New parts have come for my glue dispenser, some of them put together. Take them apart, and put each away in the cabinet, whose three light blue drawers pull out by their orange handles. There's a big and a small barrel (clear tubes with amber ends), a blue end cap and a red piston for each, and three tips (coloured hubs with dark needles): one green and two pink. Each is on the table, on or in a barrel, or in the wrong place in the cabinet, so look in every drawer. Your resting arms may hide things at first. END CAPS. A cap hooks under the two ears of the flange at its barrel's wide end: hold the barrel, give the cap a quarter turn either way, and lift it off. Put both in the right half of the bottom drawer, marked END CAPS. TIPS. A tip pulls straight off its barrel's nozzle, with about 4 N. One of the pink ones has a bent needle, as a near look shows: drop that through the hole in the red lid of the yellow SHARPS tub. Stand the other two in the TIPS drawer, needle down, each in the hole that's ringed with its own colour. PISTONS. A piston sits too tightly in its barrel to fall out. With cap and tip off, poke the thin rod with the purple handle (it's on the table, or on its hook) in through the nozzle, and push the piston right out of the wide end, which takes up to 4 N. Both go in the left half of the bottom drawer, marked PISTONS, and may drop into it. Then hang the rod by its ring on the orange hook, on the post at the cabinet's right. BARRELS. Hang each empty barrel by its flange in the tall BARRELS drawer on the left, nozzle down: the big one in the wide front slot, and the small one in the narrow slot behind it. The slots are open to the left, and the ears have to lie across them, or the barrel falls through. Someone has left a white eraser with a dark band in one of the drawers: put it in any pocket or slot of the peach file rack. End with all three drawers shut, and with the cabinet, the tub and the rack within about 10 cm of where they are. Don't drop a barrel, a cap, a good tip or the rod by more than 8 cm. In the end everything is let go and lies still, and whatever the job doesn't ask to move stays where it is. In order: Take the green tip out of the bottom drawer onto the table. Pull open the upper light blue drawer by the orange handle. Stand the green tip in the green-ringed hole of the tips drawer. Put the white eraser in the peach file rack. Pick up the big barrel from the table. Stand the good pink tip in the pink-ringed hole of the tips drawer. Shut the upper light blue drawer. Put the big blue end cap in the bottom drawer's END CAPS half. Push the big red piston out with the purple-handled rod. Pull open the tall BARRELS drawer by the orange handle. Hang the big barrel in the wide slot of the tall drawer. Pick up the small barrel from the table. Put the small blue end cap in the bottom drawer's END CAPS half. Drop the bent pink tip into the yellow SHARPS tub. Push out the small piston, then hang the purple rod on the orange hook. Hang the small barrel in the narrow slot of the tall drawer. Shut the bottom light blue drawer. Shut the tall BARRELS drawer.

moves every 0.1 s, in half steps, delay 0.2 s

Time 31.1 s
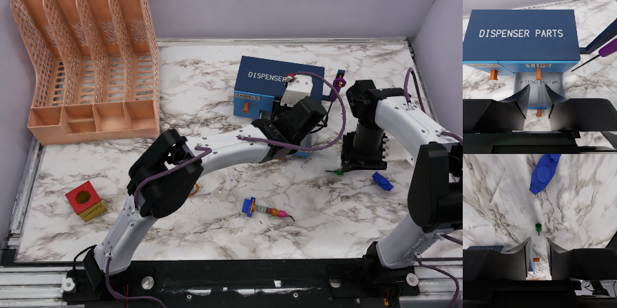C561 R574715364517598496479500402035 L538705396516549585598501481034

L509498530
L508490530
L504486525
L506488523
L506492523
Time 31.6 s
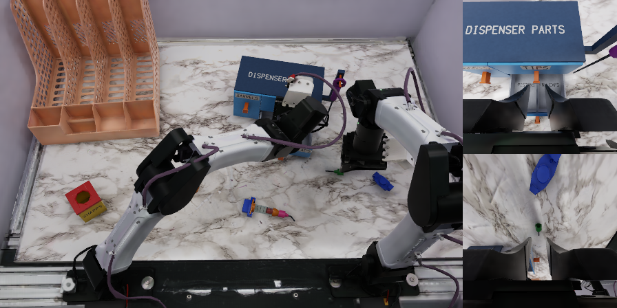C561 R574715364517598496479500402035 L540709398516550585598501481034

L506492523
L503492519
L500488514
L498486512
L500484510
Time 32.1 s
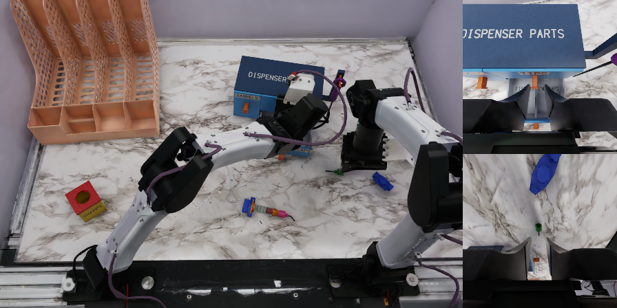C561 R574715364517598496479500402035 L541710401516550585598501481034

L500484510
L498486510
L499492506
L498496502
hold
